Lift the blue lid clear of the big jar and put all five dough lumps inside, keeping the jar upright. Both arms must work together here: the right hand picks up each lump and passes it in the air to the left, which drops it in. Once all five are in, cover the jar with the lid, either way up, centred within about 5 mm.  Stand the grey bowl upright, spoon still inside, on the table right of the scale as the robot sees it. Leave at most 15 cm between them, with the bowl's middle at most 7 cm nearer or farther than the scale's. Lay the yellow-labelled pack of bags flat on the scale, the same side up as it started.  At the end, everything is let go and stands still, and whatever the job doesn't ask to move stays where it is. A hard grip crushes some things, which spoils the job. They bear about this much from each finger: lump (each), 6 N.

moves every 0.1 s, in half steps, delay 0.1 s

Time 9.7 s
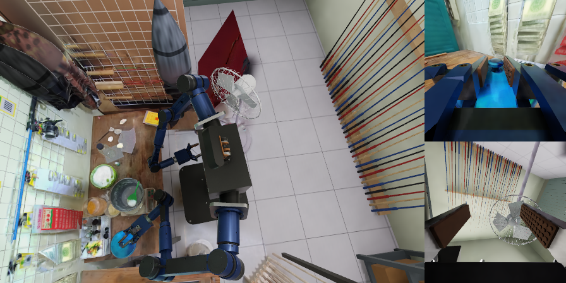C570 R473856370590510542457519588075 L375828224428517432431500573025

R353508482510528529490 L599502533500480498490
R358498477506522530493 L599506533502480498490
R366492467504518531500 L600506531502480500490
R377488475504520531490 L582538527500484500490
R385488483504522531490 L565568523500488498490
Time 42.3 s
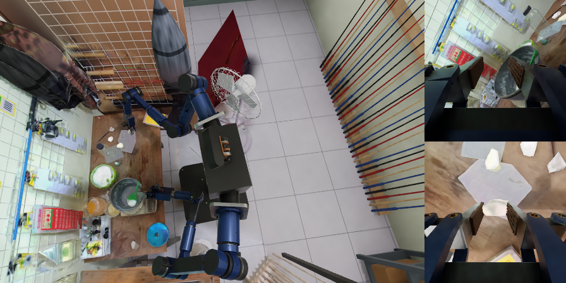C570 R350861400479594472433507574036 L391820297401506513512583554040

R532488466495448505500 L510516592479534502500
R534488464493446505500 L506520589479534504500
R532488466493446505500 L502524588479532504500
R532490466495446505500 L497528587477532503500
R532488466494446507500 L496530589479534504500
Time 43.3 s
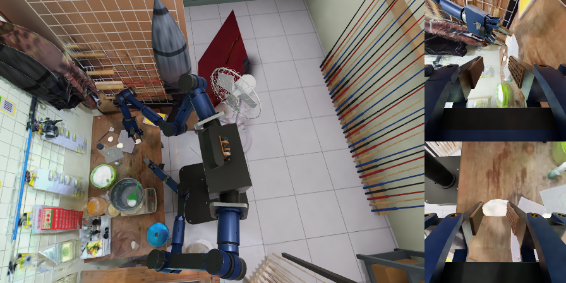C570 R369856381512589456403501477036 L391837346428519567525597499040

R524492472495458503500 L476542569481526504500
R519492475495466503500 L476538558483520505500
R516492481497472504500 L474532550487514503500
R513494486498478502500 L479524545494510501500
R508496489498484502500 L478518536498504502500
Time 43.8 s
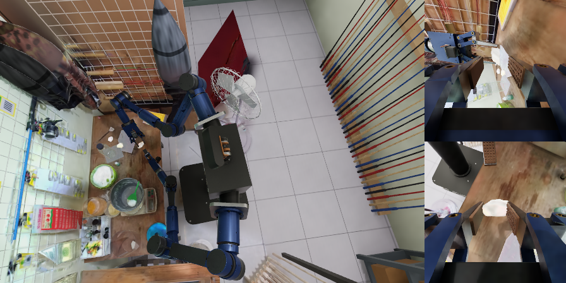C570 R375854374525588459418497444036 L384849363442529576520596479040

R505498495500492502500 L484512527
L490508520
L496504511
hold
hold
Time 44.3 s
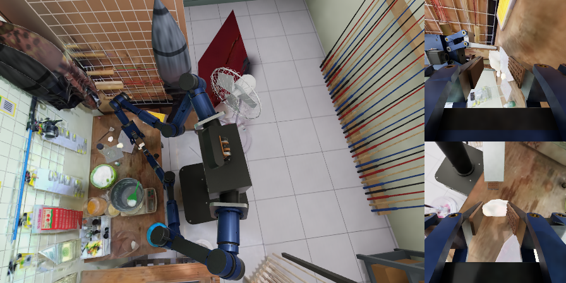C570 R375854373526588460420496440036 L381851368442529576520596479040

hold
L492506509
L486510518502502500500
L488508520
L488510518
L488508520502500500490
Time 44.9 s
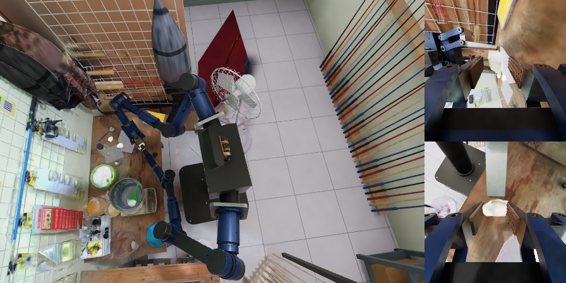C570 R375854373526588460420496440036 L378852371443528577519596480040

L490506520502500500490
L492506517500500500484
L493504515500500500490
L496502509500500500494
L501502504
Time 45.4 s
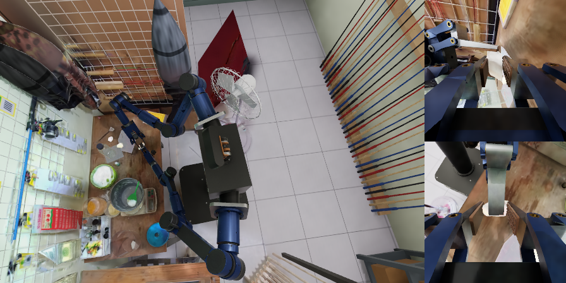C570 R375854373526588460420496440036 L375854375442527577519596481021

hold
hold
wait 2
L500500500500500500495
L500500500500500500495
hold
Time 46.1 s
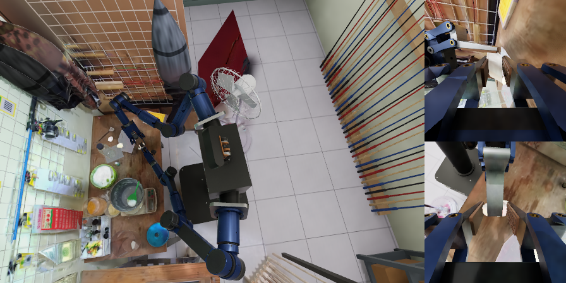C570 R375854374526588460420496440036 L375854375442527577519596480019

hold
hold
hold
R500500500500500500514
R500500500500500500514
R500500500500500500510
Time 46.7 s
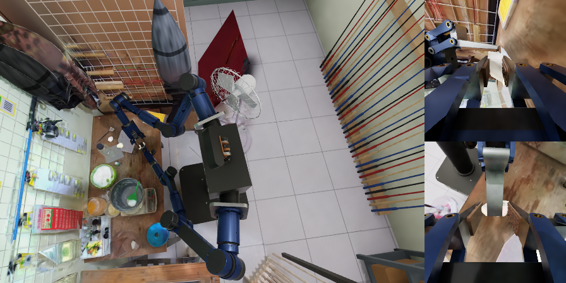C570 R376854374526588460420497440043 L375854375443527577519596480017

hold
hold
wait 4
R494482507 L509496487
R489464516 L517490477
R469468522502520498500 L517476455502496498500
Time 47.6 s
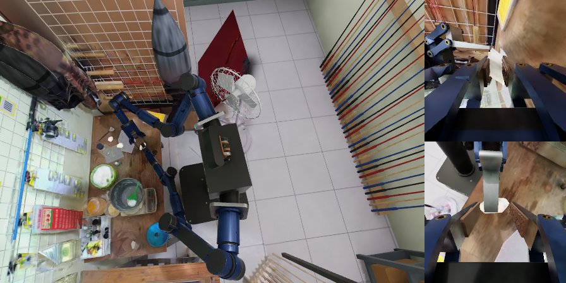C570 R375851374526588460420496440048 L377854374443527577519596480017

R452476525505538497500 L520462441502490498500
R440496524505556495500 L508442422507478497500
R428512524507572495500 L502420413511472498500
R427518526509574494500 L500418398511466498500
R428518524507576493500 L498416387511462498500
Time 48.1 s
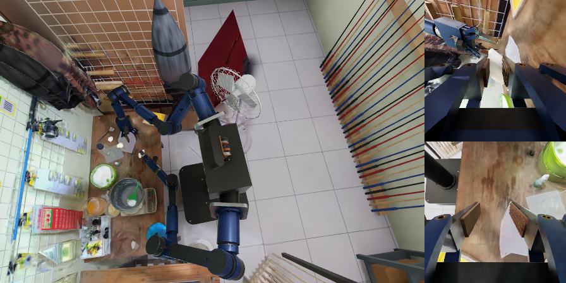C570 R359848380508589456401503486048 L380838355429523567523597490017

R427518526507576493500 L499424384509460498500
R427518526509574494500 L498432379508460500500
R428518522509574494500 L499444375508458500500
R429518520507576493500 L496454369508456500500
R429518520507574493500 L496466369506458501500
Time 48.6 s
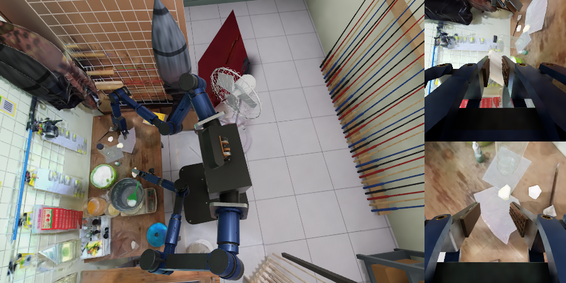C570 R338853389483593468420506560048 L379820320408520534524597508017

R429516518509574494500 L495478364504456499500
R429516516510574492500 L491486363504454499500
R428516514510572492500 L489492363504456503500
R432514511509562496500 L489502363504456503500
R440516506509554496500 L490510361505454503500
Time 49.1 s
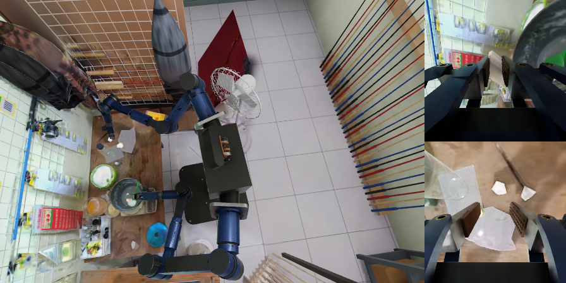C570 R317859393475597495487502599048 L376815278402518489515596523017

R457524501507534497500 L488514361505454505500
R470526498502512498500 L485520362503454505500
R485518501 L485522362505454507500
R495504503 L485524362505454507500
L486528381519458516500
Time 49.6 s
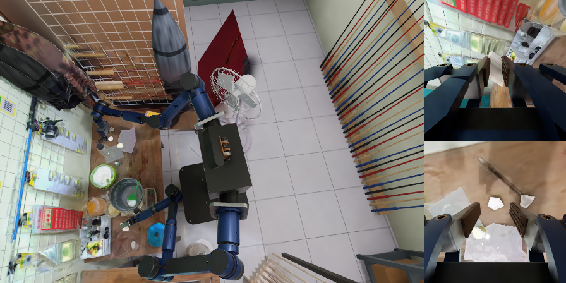C570 R310863392476597501503500600048 L373820243414515452499595531017

L484528399531462527500
L487526442540474533500
L491522484549486541500
L495520495547492538500
L495518495542492535500
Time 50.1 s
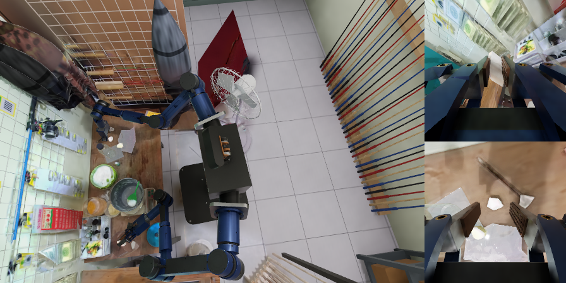C570 R310863393476597501503500600048 L369827225425514436462570560017

L495514495531494529500
L496510497522496521500
L500506498513498509529
L500502500502500500529
L500498500500500500520
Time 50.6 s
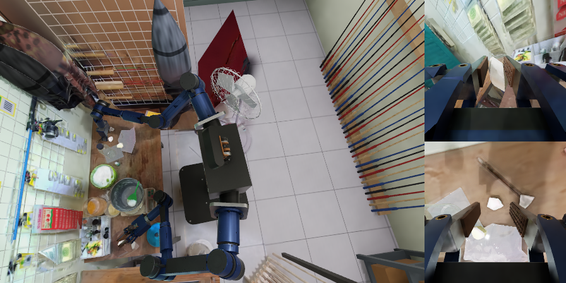C570 R310863393476597501504500600048 L369830224425514436448546572033

L500500500500500500505
hold
hold
hold
hold
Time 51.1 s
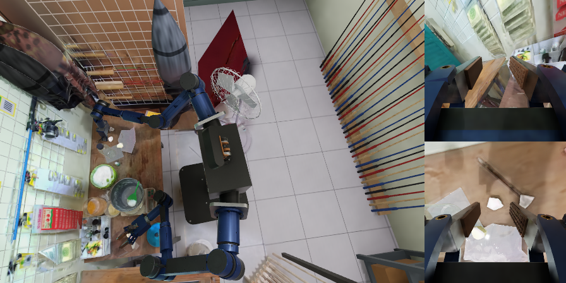C570 R310863393476597501504500600048 L369830224425514436448546572044

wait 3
R496520501
R492542500
R493550503500498500500
R493550503
R493538503500498498481
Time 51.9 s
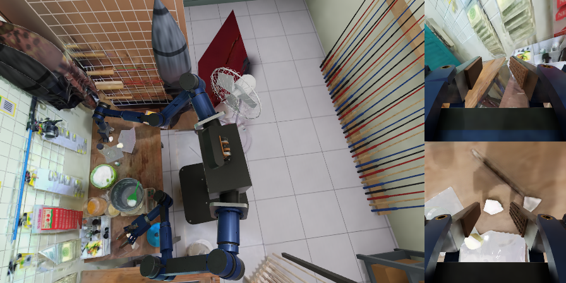C570 R308873393476597502503499600048 L369830224425514436448546572044

R493528503500498498481
R495514503500500500488
hold
R500500500500500500496
hold
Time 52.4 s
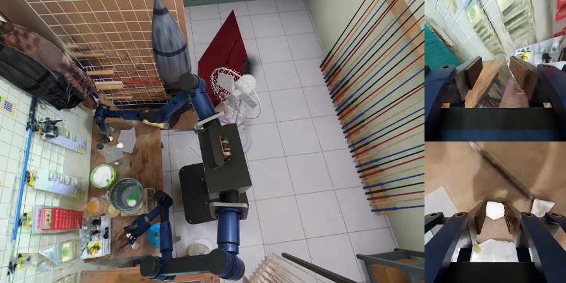C570 R307877393476597501502500600028 L369830224425514436448546572044

hold
hold
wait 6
R500500502500500500504
hold
hold
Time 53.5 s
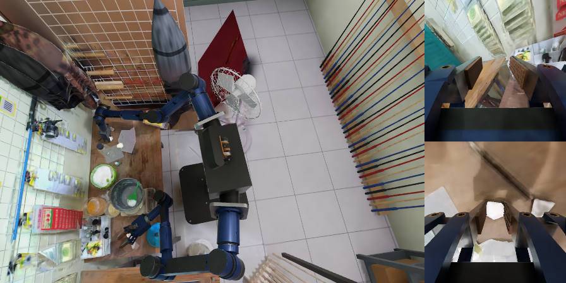C570 R307877393476597501502500600027 L369830224425514436448546572045

hold
hold
hold
R502500500500500500496
hold
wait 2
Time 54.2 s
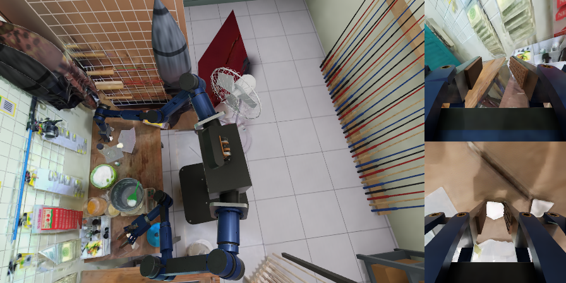C570 R307877393476597501503500600026 L369830224425514436448546572045

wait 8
R500488500 L509494518496506499495
R502476498 L515488536492512498495
R513466498498492502500 L523484556490518498495
R521460498495482503500 L529482569486524497500
R535474497493472503500 L537480589485530495500
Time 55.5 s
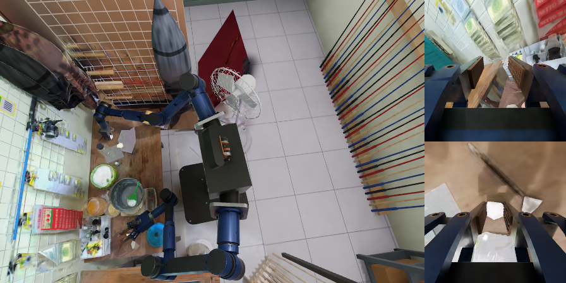C570 R309872395476597500497500600026 L372826233418511444456552573040

R544488497491462504500 L543478601483534494500
R552490494489454504500 L543478611480538496500
R560486494489448504500 L542480615478538496500
R563486490491444506500 L540488616478540496500
R564486488491442506500 L537492618478542498500
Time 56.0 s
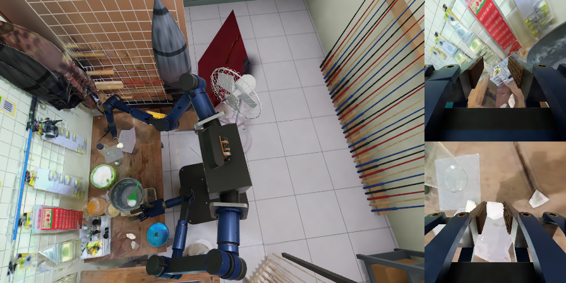C570 R324866392477595477448508585026 L384820266403506478488570570040

R564486485491444506500 L535496617478542498500
R563484482491444506500 L533500619478542498500
R564484478491442504500 L527506618476542499500
R561484480493442505500 L521512619475542501500
R562484478493442505500 L512518619475542501500
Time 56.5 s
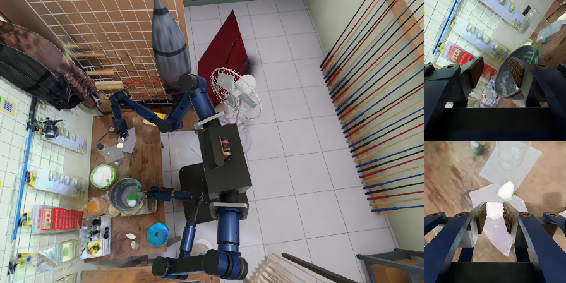C570 R343862386492591460409510541026 L392820301402506519515585550040

R562484474493442505500 L509522618473542501500
R562484474493442505500 L503528617473542503500
R563484472493442505500 L496534618473542505500
R561482474493442505500 L487542612473542505500
R560482476493442505500 L480546608473540505500
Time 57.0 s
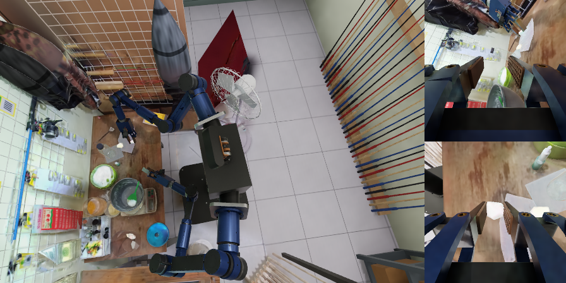C570 R360857379513588455402506484025 L392830334417514555527595516040

R553486478493450503500 L473550605472538507500
R549488479493456503500 L469554604472536507500
R540488486495462503500 L467554591474532507500
R533490486496468501500 L467552583478528508500
R500500500500500500500 L500500500500500500500
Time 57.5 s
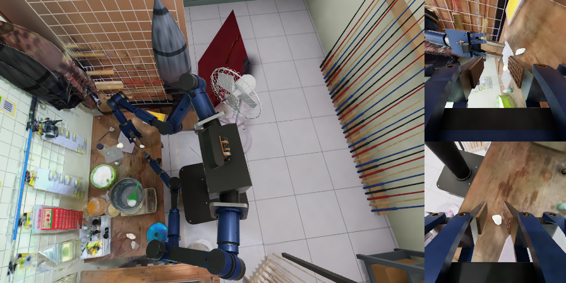C570 R372854375528586458415502447025 L385844358436526573523596486040

R500500500500500500500 L500500500500500500500
R509496496498488502500 L490522520493510503500
L494504507
hold
hold
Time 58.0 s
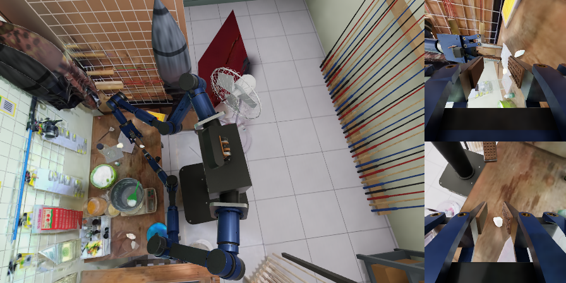C570 R373854375529586459417502444025 L384846361438526574520596483040

hold
R499502504507512497500
R501508506513524495500
R501512506518532493500
R500512508522536492500
R500514510524540491500
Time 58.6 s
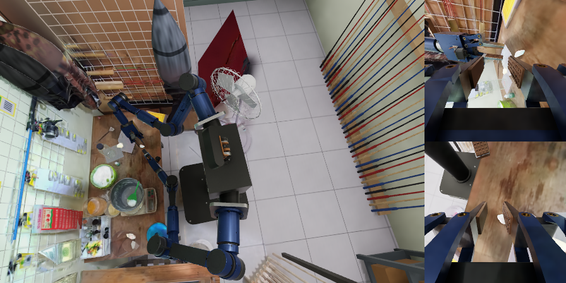C570 R373856376526589463408511462025 L384846361438526574520596483040

R500516510524544491500
R502516511524544491487
R502516511526544491487
R502514511526544491480
R502514509524544491488
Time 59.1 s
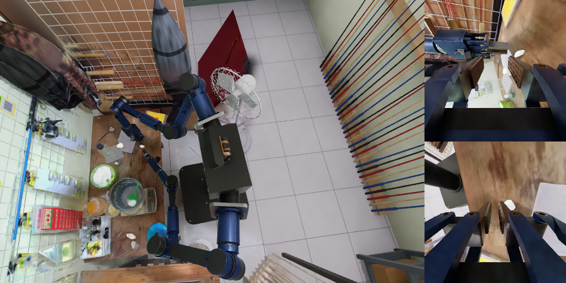C570 R374860379521595476404524510007 L384846361438526574520596483040

R500516510526544491500
R500516510526544491500
R502514511524542491500
R502514513524542491500
R498520508520536492500
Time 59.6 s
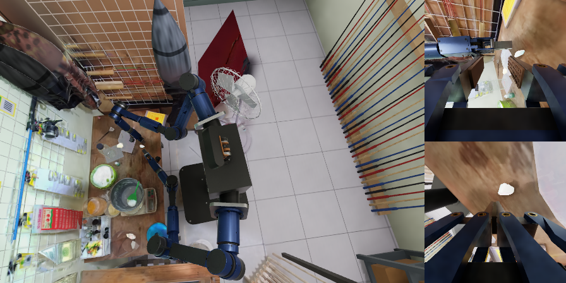C570 R374865383523597491421524557000 L384846361438526574520596483040

R495528503516528493500
R492532498509514498500
R491534494
R488520487
R485504485
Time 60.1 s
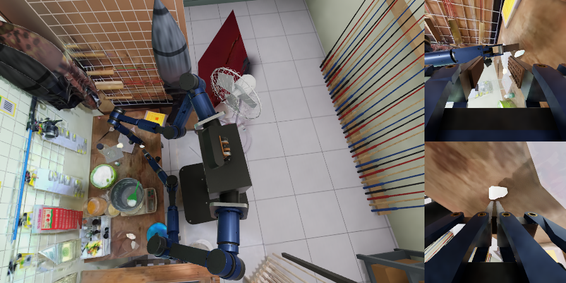C570 R372872382526597497433520571000 L384846361438526574520596483040

R482498486
R482494486
R482482488497500505520
R480470490492500509520
R481468492492500511536
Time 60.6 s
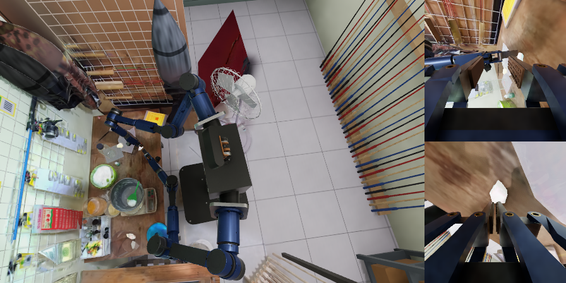C570 R368870379523597495433520571010 L384846361438526574520596483040

R485468495493500513523
R493482496496500507513
hold
hold
hold
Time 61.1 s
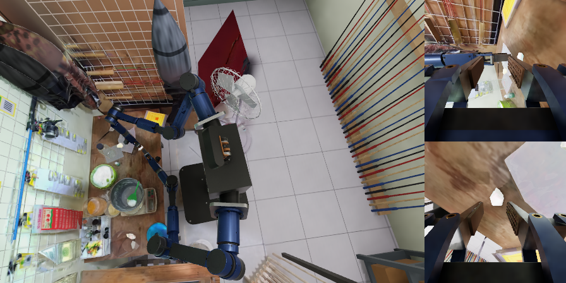C570 R365865378517598491432518571038 L384846361438526574520596483040

R502520500500502500500
R502540498502504500500
R504544499502504500500
R504542499
R504534499500502500485
R504526499500502500485
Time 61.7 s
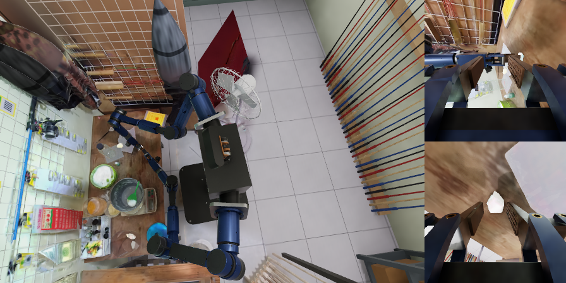C570 R365874377516598491433517572033 L384846361438526574520596483040

R502512498500500500490
hold
R500500500500500500495
R500500500500500500495
hold
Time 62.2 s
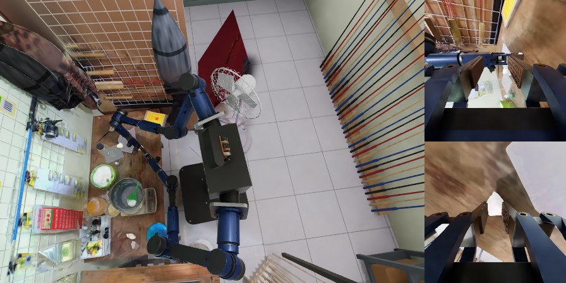C570 R366876377516598491433517572021 L384846361438526574520596483040

hold
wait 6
R500500500500500500504
hold
hold
hold
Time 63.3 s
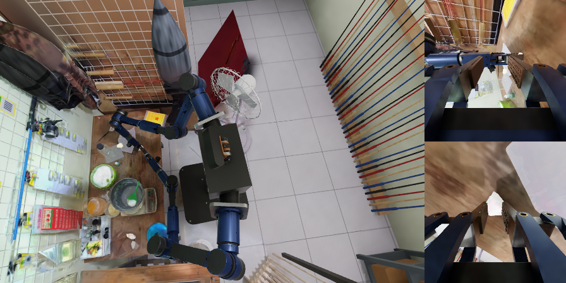C570 R366876377516598491433517572022 L384846361438526574520596483040

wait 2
R504500503
R507500507
R505500503
hold
R500500500500500500496
hold
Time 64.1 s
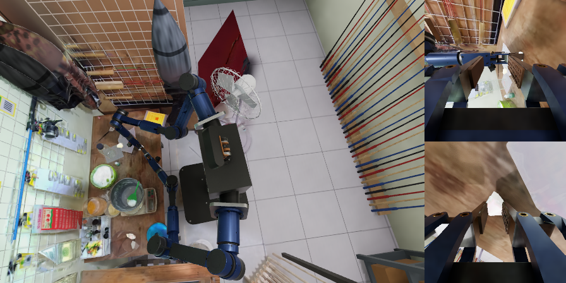C570 R366876377516598492433517572022 L384846361438526574520596483040

hold
hold
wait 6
R500500500500500500510
R500502500500500500510
R500500500500500500507
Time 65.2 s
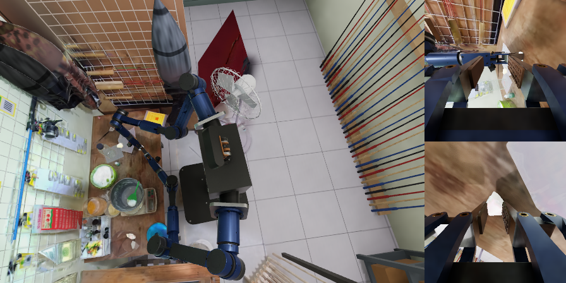C570 R367876377516598492433517572025 L384846361438526574521596483040

hold
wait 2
R502500502
R505500505
R504500503500500500495
R502500502500500500495
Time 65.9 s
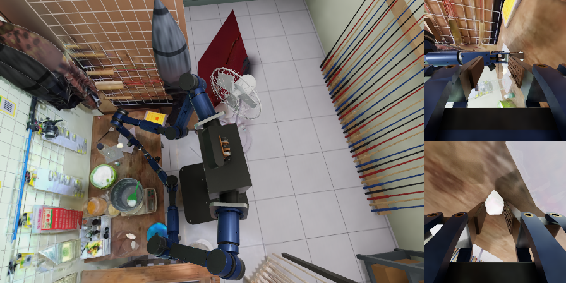C570 R367876378516598492433517572028 L384846361438526574521596483040

hold
hold
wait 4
R500500500500500500494
R500500500500500500494
hold
